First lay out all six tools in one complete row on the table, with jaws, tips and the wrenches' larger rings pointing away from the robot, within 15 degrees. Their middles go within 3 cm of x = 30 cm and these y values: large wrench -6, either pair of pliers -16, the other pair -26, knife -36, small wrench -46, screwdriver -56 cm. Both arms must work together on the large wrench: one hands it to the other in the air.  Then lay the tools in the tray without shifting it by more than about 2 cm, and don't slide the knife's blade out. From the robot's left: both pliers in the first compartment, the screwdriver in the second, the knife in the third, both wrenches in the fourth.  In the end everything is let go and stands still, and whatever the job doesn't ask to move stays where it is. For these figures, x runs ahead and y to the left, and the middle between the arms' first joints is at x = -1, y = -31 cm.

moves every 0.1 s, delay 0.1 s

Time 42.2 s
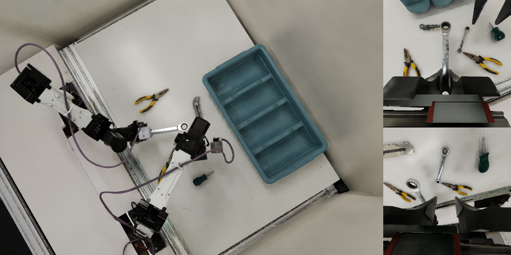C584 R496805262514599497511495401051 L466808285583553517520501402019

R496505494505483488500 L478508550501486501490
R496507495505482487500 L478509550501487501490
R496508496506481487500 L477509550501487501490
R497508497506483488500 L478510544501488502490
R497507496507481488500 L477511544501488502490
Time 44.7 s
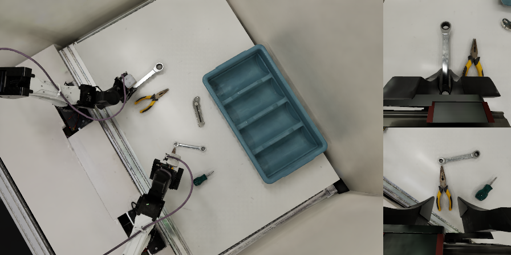C584 R483819246526573563593499462066 L445823337564553555564503423019

R496502506507493499500 L498509498
R497501507506495500500 L497507498
R497502506505497500500 L497507498
R497503506504498500500 L496508498
R497503505504498500500 L496508498
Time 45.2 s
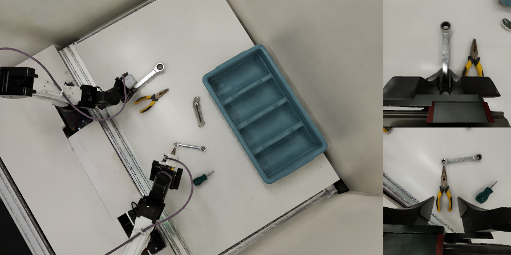C584 R482819246524571567594499467066 L446823337565552555564502423019

R498502504504498500500 L496508498
R499499505503499500500 L498505499
R500497504503499500500 L500502499
R500497504
hold
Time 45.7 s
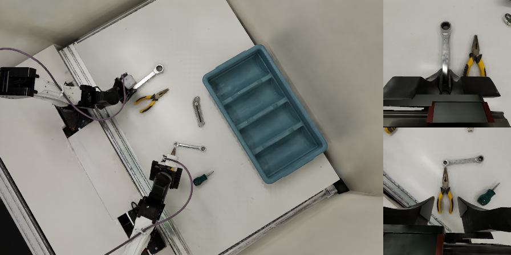C584 R482820247522568569595501469066 L445825337566554553563501422019

hold
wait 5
R501505504
R503509510
R504514517
R506515522
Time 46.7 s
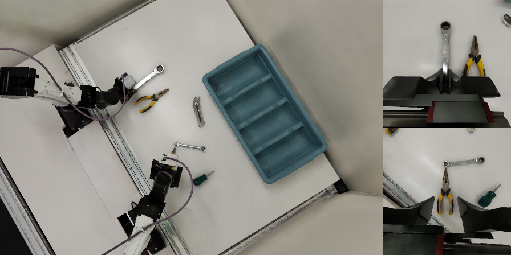C584 R482821248522569569595501469066 L445825337566553553562501422019

R506513523502502499500
R505511523504502498500
R504509520504502498500
R504510515504502498500
R503511508503502499500
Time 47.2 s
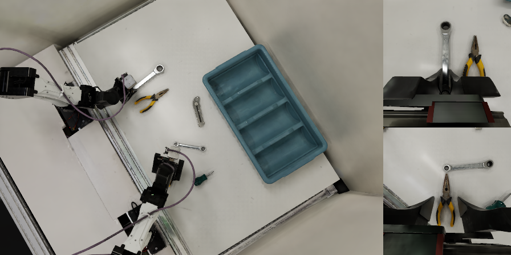C584 R483828255521570568595501470066 L445825337566553553562501422019

R502513503502502499500
R501511501502502499500
R501510501
R501506501
R501503502
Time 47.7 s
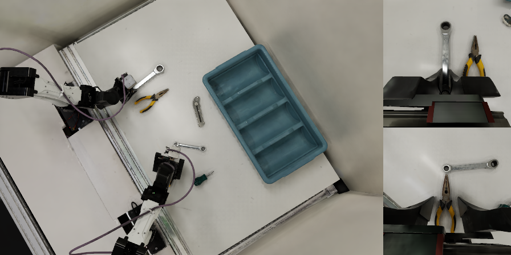C584 R483832255521569569595501470066 L445825337566553553562501422019

R501503500
R500503499
R500504499
R500504498
R500504498499502500460
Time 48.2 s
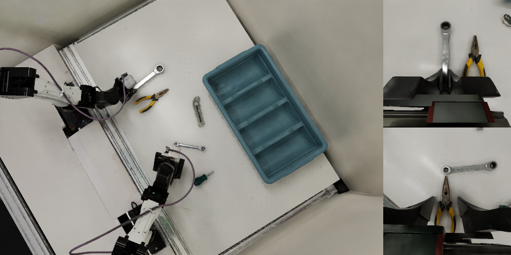C584 R483832256522568570595501469066 L445825337566554553562501422019

R500503498499501500460
R499503497498501500460
R500503497498501500466
R500503497498501500467
R500503497499500501467
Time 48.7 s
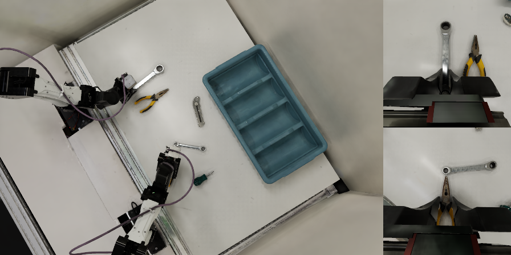C584 R483832256523567570595501468035 L445825337566554553562501422019

R500503497
R500503497
R500497498
R499491498
R499479500
R500467501
R501462504
R504457511503500499490
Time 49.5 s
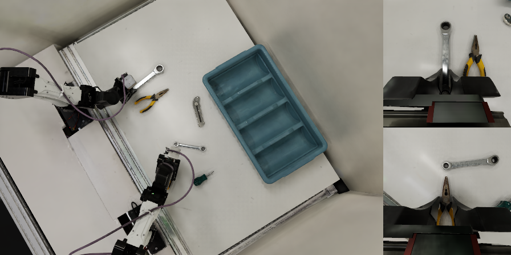C584 R482831253522571567595501468035 L445825337566554553562501422019

R505463514505500498490
R505472512505500498490
R504477512506500498490
R504477513507500498490
R505475515508500497490
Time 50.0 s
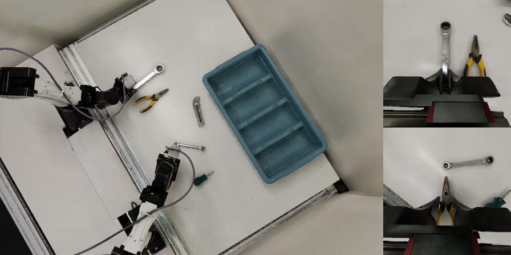C584 R482827253521574564595501468035 L445825337566554553562501422019

R505475516508500497490
R505476516508500497490
R504481514507499498490
R502490508504499499490
R500498503
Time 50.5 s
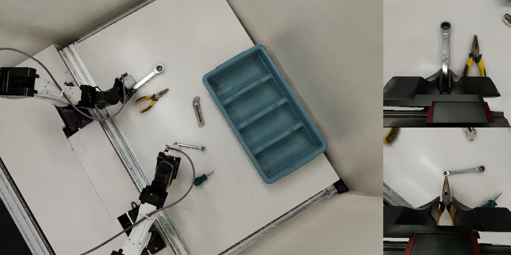C584 R484821256523569568595500467035 L445825337566554553562501422019

hold
hold
R500498507501502500490
R501496513500505500490
R501494527500511500490
R502492538500517500490
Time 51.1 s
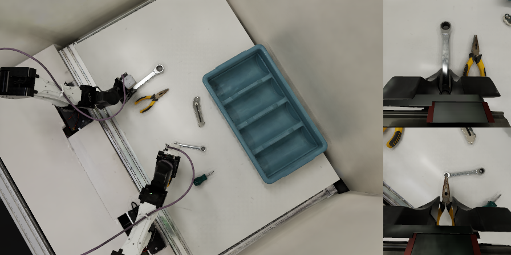C584 R483820259524568569594501467035 L445825337566554553562501422019

R504495533500517500490
R506496533500521500490
R509498533500523500490
R509499530499522499490
R507502531498523499490
